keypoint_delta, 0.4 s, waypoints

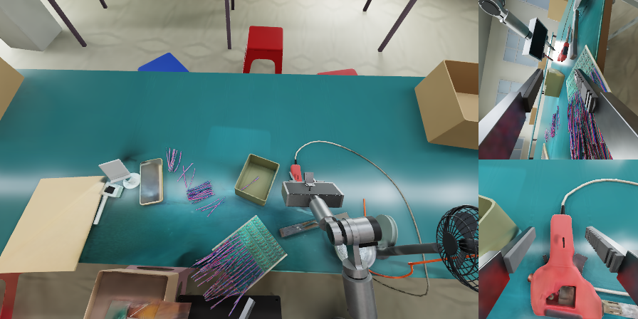R 212 700 271, 2 69 72, 100 0 -2, 57. L 24 672 -115, 52 12 85, 17 96 -24, 37. Camera 767, -1 90 43, 100 1 0

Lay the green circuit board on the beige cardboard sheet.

R500500500495500500504500500 L504502496502497500505505497
